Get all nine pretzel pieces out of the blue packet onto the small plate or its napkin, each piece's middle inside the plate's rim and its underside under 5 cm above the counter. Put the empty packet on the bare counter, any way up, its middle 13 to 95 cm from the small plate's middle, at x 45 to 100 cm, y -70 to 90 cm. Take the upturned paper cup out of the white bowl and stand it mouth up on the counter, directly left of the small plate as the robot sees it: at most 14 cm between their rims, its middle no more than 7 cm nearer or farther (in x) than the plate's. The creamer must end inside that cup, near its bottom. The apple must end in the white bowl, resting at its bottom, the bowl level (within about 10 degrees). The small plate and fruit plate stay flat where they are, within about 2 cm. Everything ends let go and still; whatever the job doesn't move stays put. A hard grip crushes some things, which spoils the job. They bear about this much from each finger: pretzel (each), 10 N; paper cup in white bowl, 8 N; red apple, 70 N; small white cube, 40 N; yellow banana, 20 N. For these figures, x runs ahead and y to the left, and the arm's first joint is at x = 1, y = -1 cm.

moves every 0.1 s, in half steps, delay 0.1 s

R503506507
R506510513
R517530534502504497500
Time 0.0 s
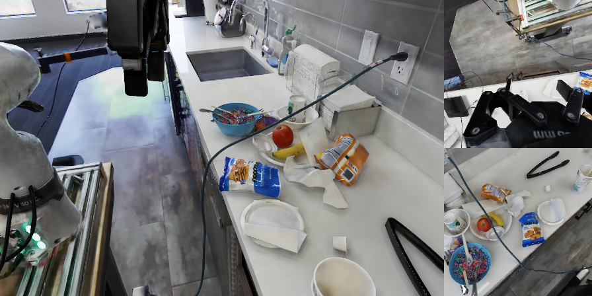C535 R478536331492597479500521598089e365470362

R528546554503506495500
R533554562504506493500
R536562568506506494500
R538564569507508492500
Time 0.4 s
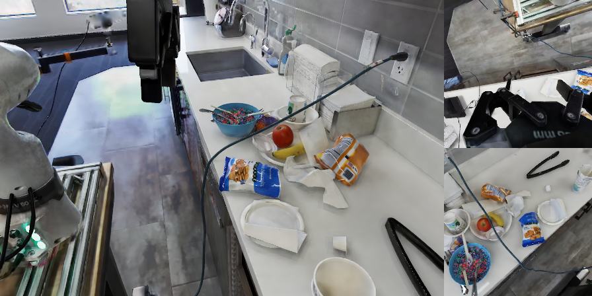C535 R481541337493598480501520598089e367469362

R538564572507508492500
R538566572507508492500
R539566575505508491500
R539564575505510491500
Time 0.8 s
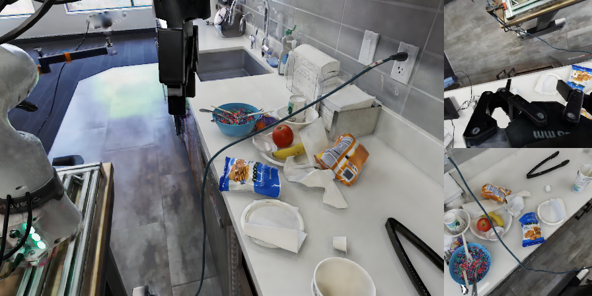C535 R486550346495598483504518598089e371468362

R538566577507510492500
R538566577507510492500
R537566574507508492500
R537566574507508492500
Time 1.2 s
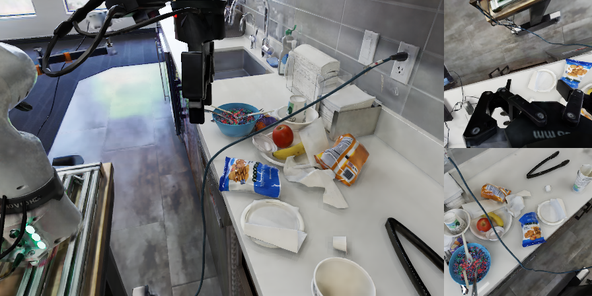C535 R492559357498599485508515598089e376466362

R537566574507510492500
R537564574507510492500
R537566574507510492500
R538566577509510493500
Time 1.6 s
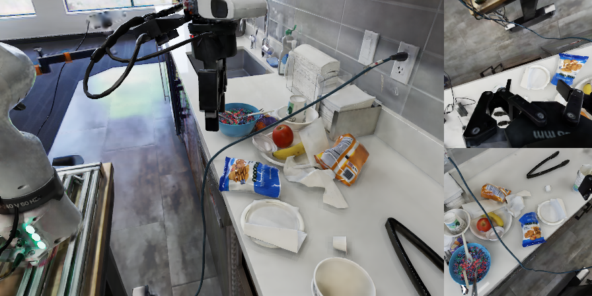C535 R497568367500599487512513598089e384464363

R537566574508510495500
R536566576508510495500
R539566575506510494500
R541564576507508492500
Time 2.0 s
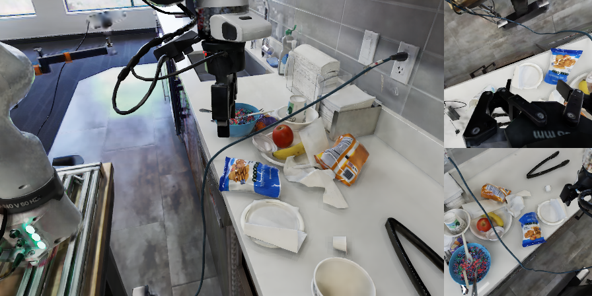C535 R502577377502599489515510598089e393463365

R542564577509508493500
R542562577509510493500
R542562577508510495500
R544562578508510495500
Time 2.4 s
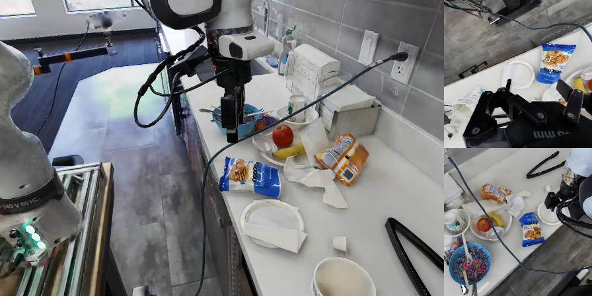C535 R507587387506600492518507598089e402463367

R546562579508510495500
R545562576508510495500
R547564573506508494500
R547564570504508493500
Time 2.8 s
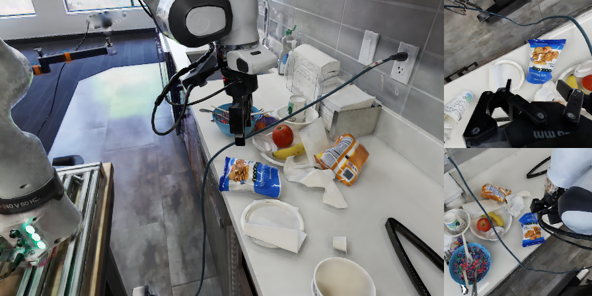C535 R512595398508600495522503597089e414465369

R542570558503508495500
R535568547502506497500
R528558531
R524552519
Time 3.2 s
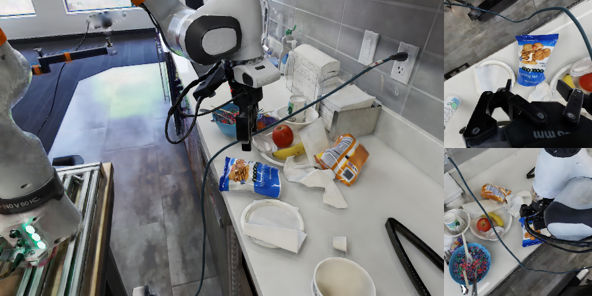C535 R516605405509600497525501597089e424468371

R519542511
R515536507
R514530504
R512524503
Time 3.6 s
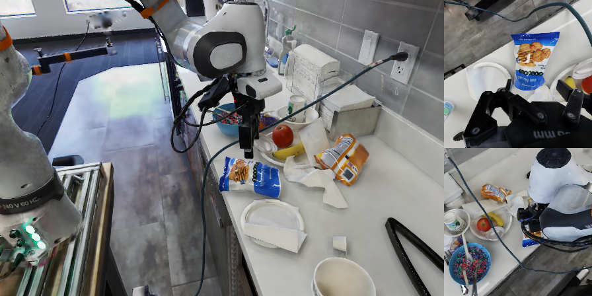C535 R518611407509600497525501597089e431471373

R511522502
R511520502
R509518501
R509516501
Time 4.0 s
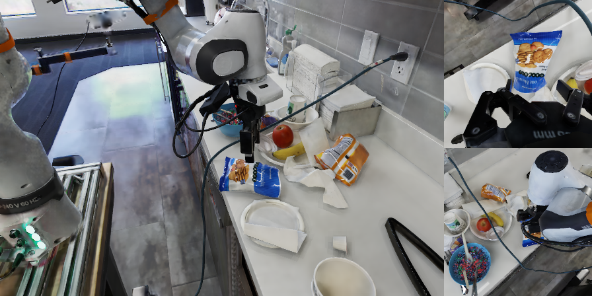C535 R518615407509600497525501597089e434472373

R509512501
R509508501
R508504502
R508502502
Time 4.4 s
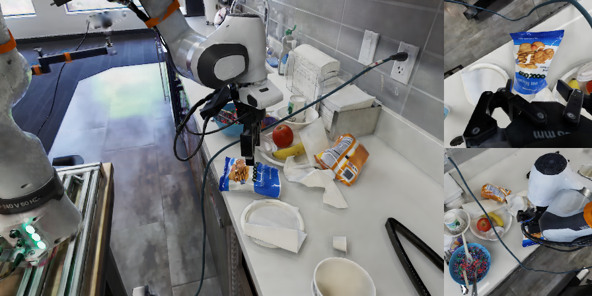C535 R519616407509600497525501597089e435473373

R506500501
R506500501
hold
hold
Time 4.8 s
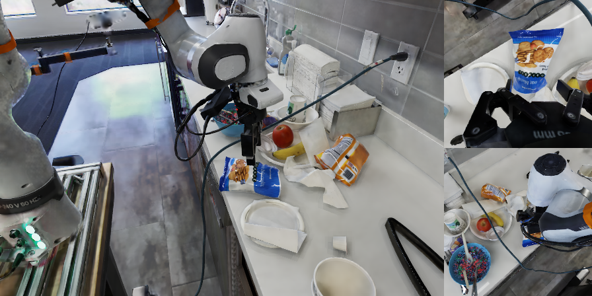C535 R519616407510599497526501597089e435473373

hold
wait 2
R503530499
R509558501501502498500
R512578500
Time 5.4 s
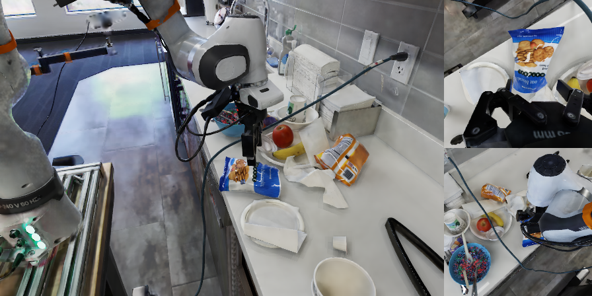C535 R520618407511599497526501597089e437474374

R509572501
R511566502
R511554502
R511544502
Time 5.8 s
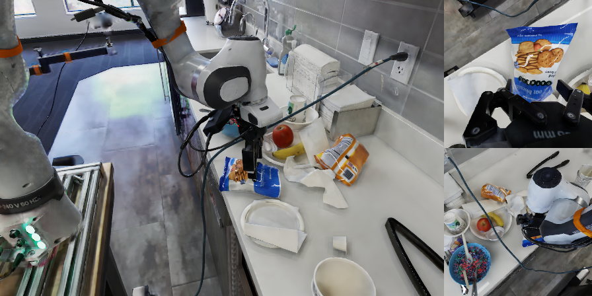C535 R521628407511599497527500596089e444478375

R509538501
R509532501
R506526501
R504522500
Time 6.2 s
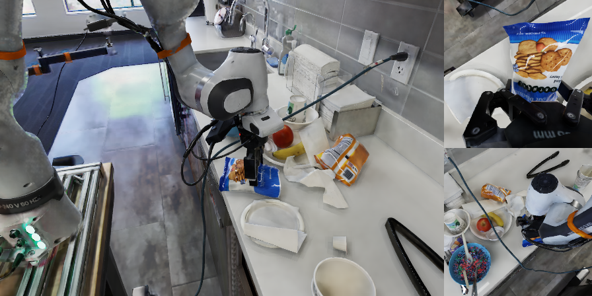C535 R522634407511599497527500596089e448482377

R504520500
R504520500
R504518500
R503512499
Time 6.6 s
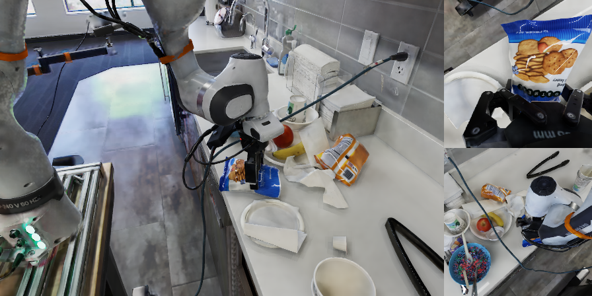C535 R522637407511599497527500596089e450484378

R502506501
hold
hold
hold
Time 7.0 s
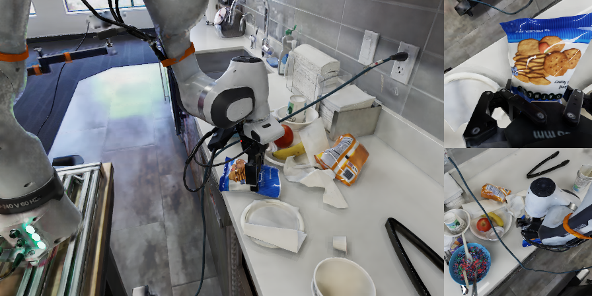C535 R522638407511599497527500596089e451485378

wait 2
R498500499500500500460
R498500499500500500460
R498500499500500500460
R498498499500500500460
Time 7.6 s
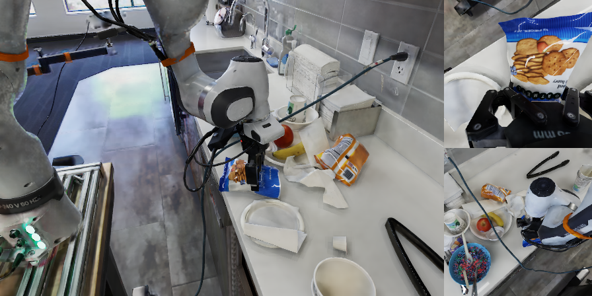C535 R523638407511599497527500596080e451485378

R498490499499500502460
R498480499499500502460
R497450489499494502490
R495420478499488502490
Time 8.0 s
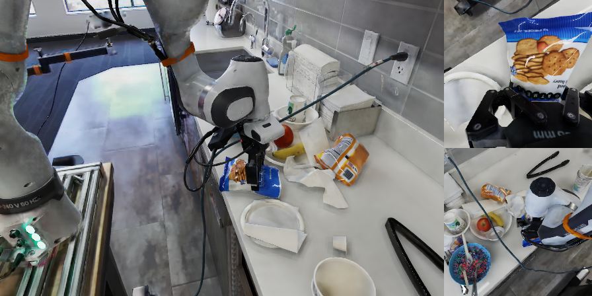C535 R523638407511599497527500596080e451484378

R489388452499474502490
R478366428500464504490
R472392434499472506490
R467426450499482506490
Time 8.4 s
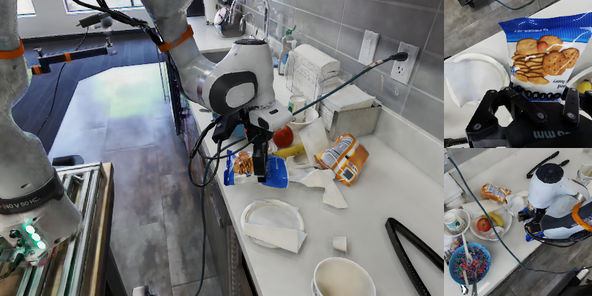C535 R526626403513599499516499599080e445479373

R465462477499490506490
R465486495499492506490
R471494499500494507490
R477494496499496506490
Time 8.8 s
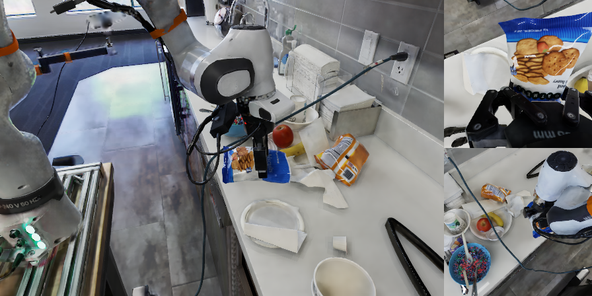C535 R524620399513599499511499599080e439474370

R484490492
R491488492
R496490495
R498496499
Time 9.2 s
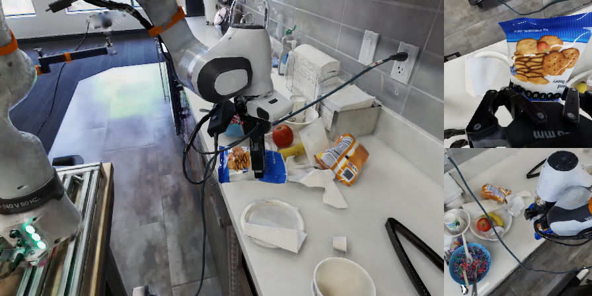C535 R522619398511599499510500600080e438474370

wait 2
R502504501
R503502502
R503502502
R503502502
R503502502
R503502502
R503502502
R502502497500496500490
R502502489500490500490
R500502472499478502490
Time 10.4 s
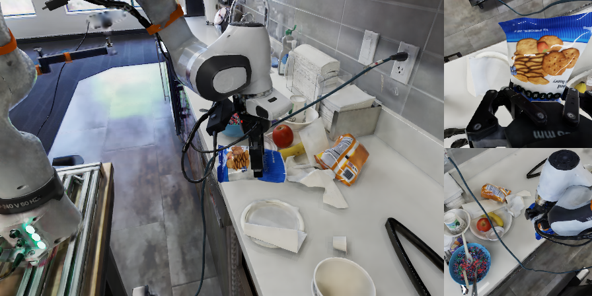C535 R521618398511599498509501600080e437473369

R498502457501466503490
R494502440500456504490
R490502431498450503490
R488500430498446503490
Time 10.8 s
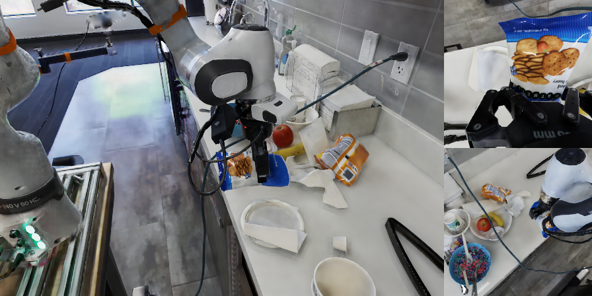C535 R521619392509600500493501600080e437473367

R486496431498444503490
R485494432499442502490
R485492432499442502490
R483490431496442502490
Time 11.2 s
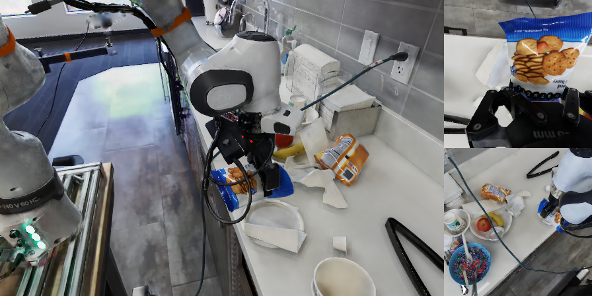C535 R521620381507600502466501594080e437473363

R483490431496442502490
R483488431496442502490
R485488432498444503490
R486488431498444503490
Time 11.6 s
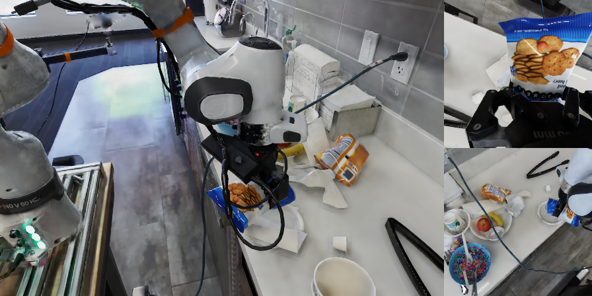C535 R519620371505600502441501581080e435472359

R486490431498444503490
R487490432496444502490
R490492436496444502490
R493494449487454506490
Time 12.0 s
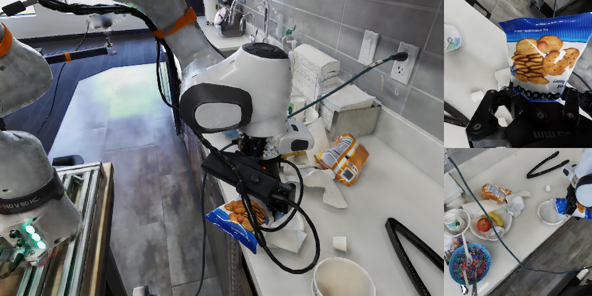C535 R517620361502600503421500561080e434472356

R496498460479462511490
R502502478467474515490
R510508492460484516490
R516510505457494516490
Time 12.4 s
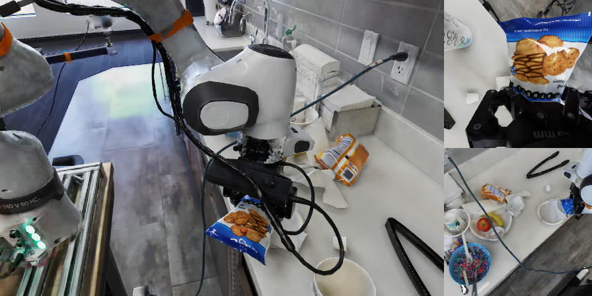C535 R515620355496600493411500546080e435472356

R520512510458498515490
R523512509461500514490
R524510503462502512490
R525508501463502511490
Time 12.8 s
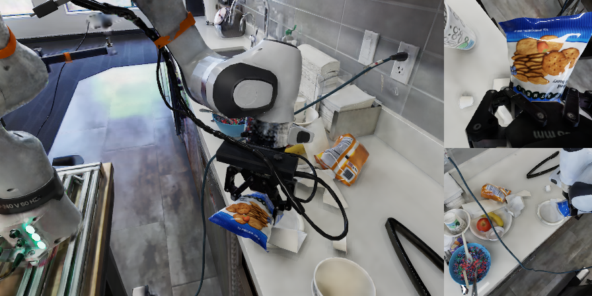C535 R515620357488596474410500543080e439474359

R525508501464502509490
R525508501466502510490
R526508504466500510490
R526508504466500510490
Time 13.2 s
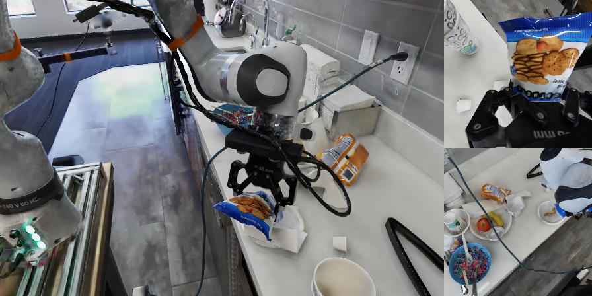C535 R515620358481589459410501543080e445478363

R527506505464500509490
R526506507464500509490
R528504508463500508490
R529500510462500510490
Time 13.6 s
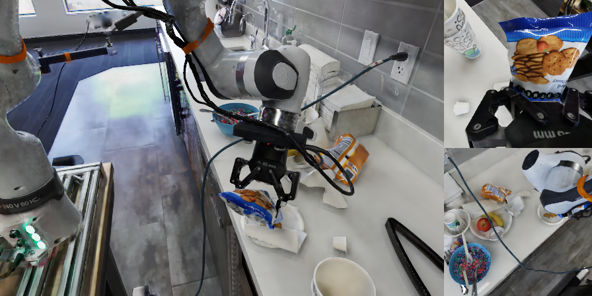C535 R516619360475580446410501543080e451483367

R529496510459500510490
R532488512456498511490
R533482515453498512490
R534472521453498512490
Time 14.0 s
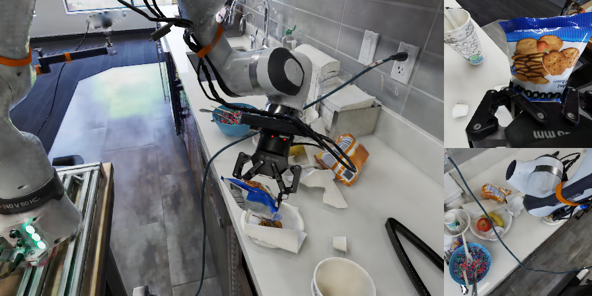C535 R516616362469567432409501542080e457489373

R535462523453498512490
R529448541466496505490
R524436554478492501490
R515440568497490493490
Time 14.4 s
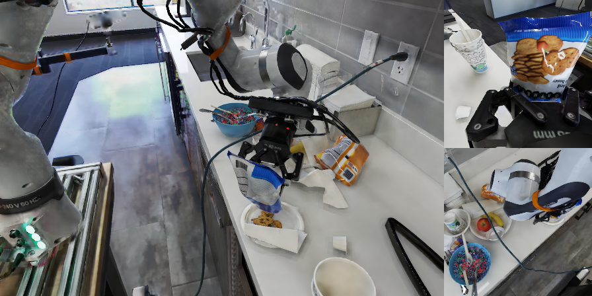C535 R518609367466551421409502541080e461495381

R506444576510488492490
R499456564514488492490
R491470569519488492490
R484488572522488495490
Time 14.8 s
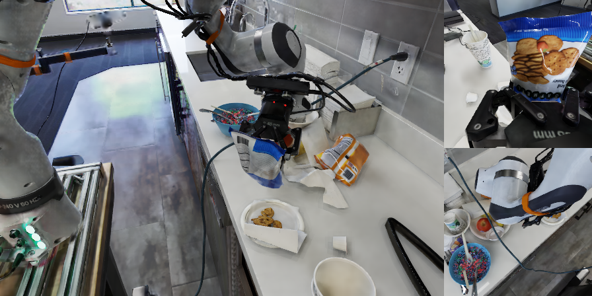C535 R519601378471554421407503537080e458493384

R483504583526486495490
R483516590529484494490
R484518593529482494490
R485520591529482494490
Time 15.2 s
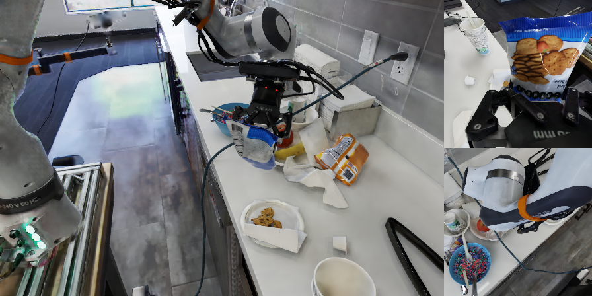C535 R516600391475563426405500532080e454489384

R487518592529482494490
R487518592531484495490
R487518592531484495490
R487516592532484494490
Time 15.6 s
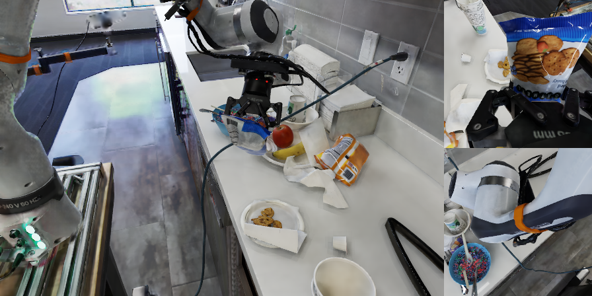C535 R514602406481573434403497525080e451487385

R487516595530484492490
R485516594530484492490
R487516595529484494490
R487516595529484494490
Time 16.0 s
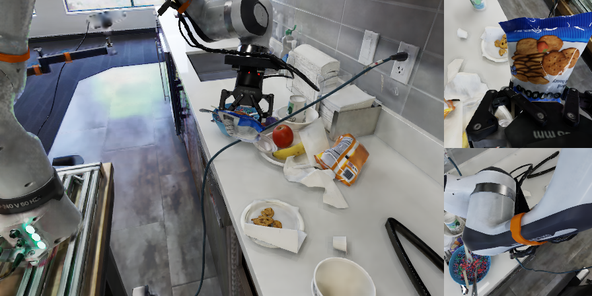C535 R511604420486582444402495518080e449485386

R487516595531484495490
R487516595531484495490
R486516597531484495490
R487514595529484494490
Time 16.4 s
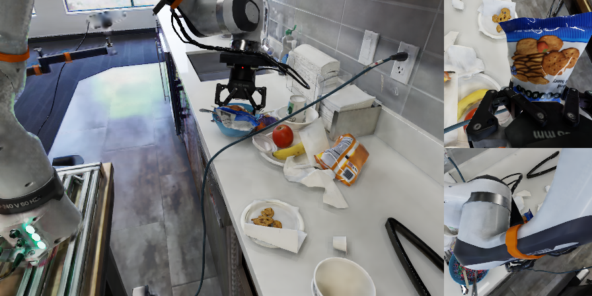C535 R509606435490589455401494510080e448485387

R486514597529484494490
R486516597531484495490
R486516597531484495490
R488518598531486495490
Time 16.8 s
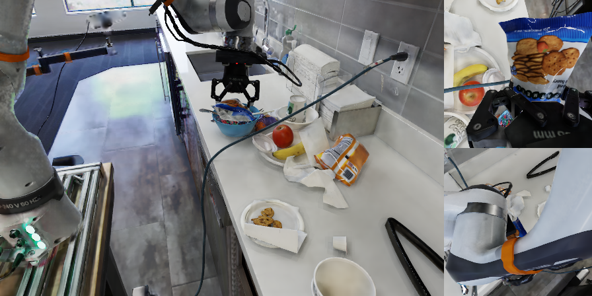C535 R506607451494595469400494501080e447485388

R487520599531486495490
R488522602531486495490
R486524604531486495490
R487524607532486498490
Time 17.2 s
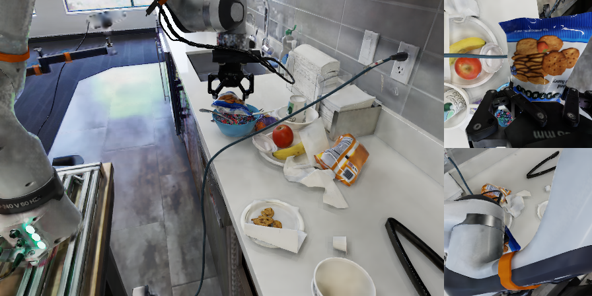C535 R504607463497598480400496495080e447485389

R487524607532486498490
R487524607529486499490
R486522608527488498490
R488520609524490498490
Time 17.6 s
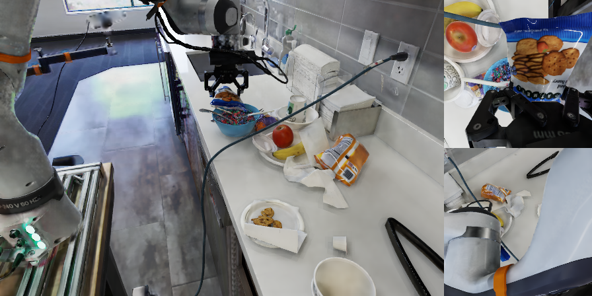C535 R501609477499600493401498488080e448487391

R486518613522492499490
R483516614516496500490
R483516614513498501490
R482516615512500500490
